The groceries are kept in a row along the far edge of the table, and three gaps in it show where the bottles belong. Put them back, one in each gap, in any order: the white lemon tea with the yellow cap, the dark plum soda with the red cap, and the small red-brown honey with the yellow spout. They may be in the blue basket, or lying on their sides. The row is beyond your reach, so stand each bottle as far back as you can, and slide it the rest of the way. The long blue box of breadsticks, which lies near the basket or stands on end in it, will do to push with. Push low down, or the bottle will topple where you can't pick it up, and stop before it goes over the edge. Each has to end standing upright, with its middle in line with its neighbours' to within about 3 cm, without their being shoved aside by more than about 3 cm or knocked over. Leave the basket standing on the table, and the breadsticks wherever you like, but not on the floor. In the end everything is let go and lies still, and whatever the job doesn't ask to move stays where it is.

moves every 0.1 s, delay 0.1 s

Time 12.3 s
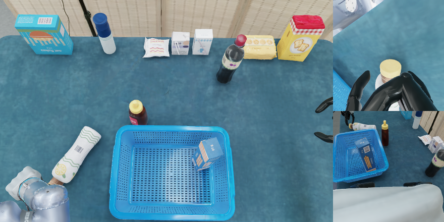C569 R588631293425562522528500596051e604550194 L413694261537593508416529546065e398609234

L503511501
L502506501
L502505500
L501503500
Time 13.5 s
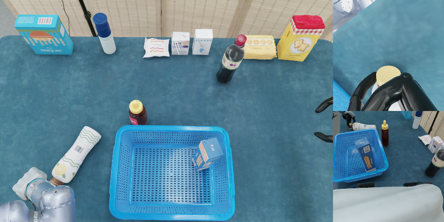C569 R588631293425562522528500596051e604550194 L414699262537593508417529547038e400611234

L500500500500500500467
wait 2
L500496500
L500492500499499501490
L500480501496498503490
L501469503495497504490
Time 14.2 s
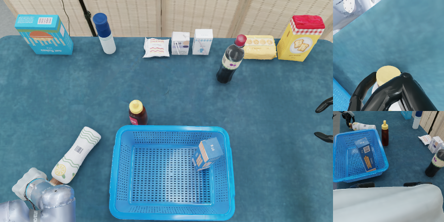C569 R588631293425562522528500596051e604550194 L414697261536593506416530545037e401610236

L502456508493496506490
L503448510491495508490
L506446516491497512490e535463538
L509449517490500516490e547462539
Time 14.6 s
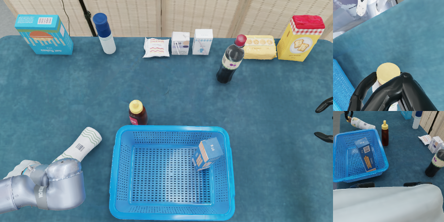C569 R588631293425562522528500596052e604550194 L415680263527596496411526537037e408602245

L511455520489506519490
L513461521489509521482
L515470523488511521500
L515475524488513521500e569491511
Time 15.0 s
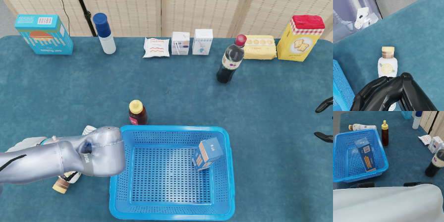C569 R588631293425562522528500596052e604550194 L419661272494597475411506544000e429592257

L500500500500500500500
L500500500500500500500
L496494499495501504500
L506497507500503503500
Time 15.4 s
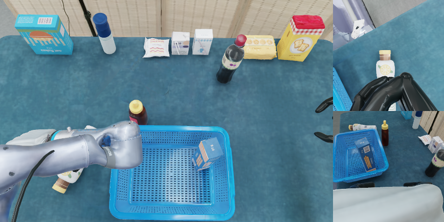C569 R588631293425562522528500596052e604550194 L420659273488595472412503547000e438590259

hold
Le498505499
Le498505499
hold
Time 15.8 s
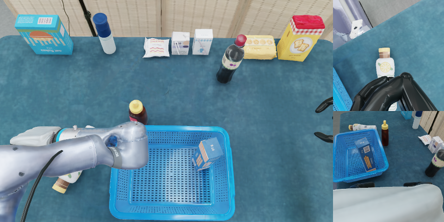C569 R588631293425562522528500596052e604550194 L421659274486595472413501549000e440591259

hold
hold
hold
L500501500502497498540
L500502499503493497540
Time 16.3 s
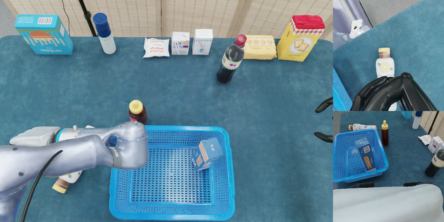C569 R588631293425562522528500596052e604550194 L421659274487595472412501548006e440591259

L499504498508484494540
L500506498512478491540e489487500
L500506497514473489540e486484499
L501506499514470489532
